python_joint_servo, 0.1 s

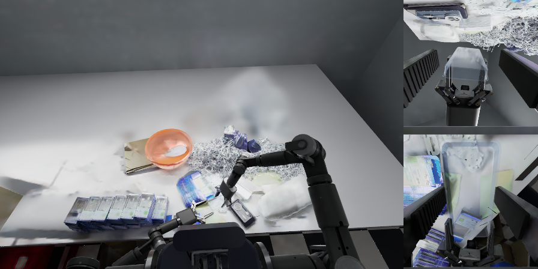R joints 15 90 -44 -81 126 41 123, 422 -107 135, -1 22 -98, -90 -43 -9, 62. L joints -81 -77 148 -111 -13 19 -166, 396 -45 120, 44 -87 -22, 89 45 -1, 74. Camera -88 20 1280, 67 -3 -74, -6 -100 -1
right.servo_j([0.254, 1.563, -0.764, -1.407, 2.200, 0.716, 2.141])
right.gripper.move(0.062)
left.servo_j([-1.412, -1.348, 2.588, -1.940, -0.234, 0.326, -2.893])
left.gripper.move(0.074)

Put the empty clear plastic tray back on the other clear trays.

right.servo_j([0.256, 1.553, -0.762, -1.409, 2.202, 0.718, 2.132])
right.gripper.move(0.058)
